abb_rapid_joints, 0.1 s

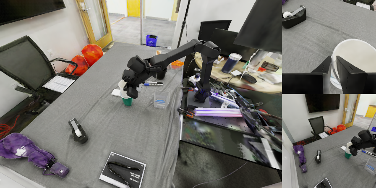R joints 25 107 81 -20 9 1, 474 193 201, 70 15 -70, 31 -94 11, 8. Camera 243 611 667, 20 -64 -74, -95 -30 0
MoveAbsJ [25.3,107.2,81.3,-19.5,9.4,0.7], vmax, fine, tool0;
g_MoveTo 7.7;

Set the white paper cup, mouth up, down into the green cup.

MoveAbsJ [25.4,108.3,78.9,-16.4,9.8,0.8], vmax, fine, tool0;
